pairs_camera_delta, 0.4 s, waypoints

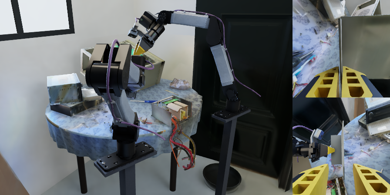R -45 -214 1131, -62 74 -26, -33 6 94, 36. L -94 -40 1056, -34 10 93, 18 -97 17, 2. Camera 490, 0 -94 -35

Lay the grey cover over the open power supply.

R: position x=-1 y=+2 z=-1 rotation rx=+0.1 ry=-0.2 rz=-0.1 grip=-1 | L: position x=+0 y=-4 z=+0 rotation rx=+1.0 ry=+0.0 rz=-0.1 grip=-2
